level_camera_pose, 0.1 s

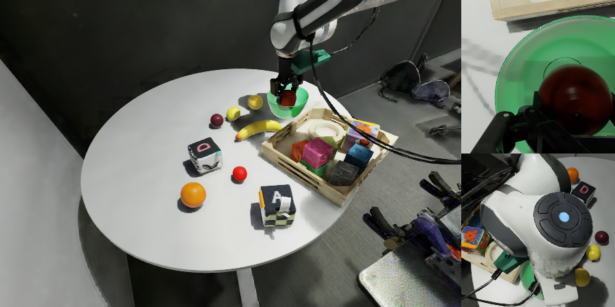R 168 481 739, 2 100 -2, -84 1 -54, 68. Camera 547, -6 72 70, 100 9 0
R542620435502600498416501446068

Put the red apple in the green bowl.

R541625436501600500416500446028
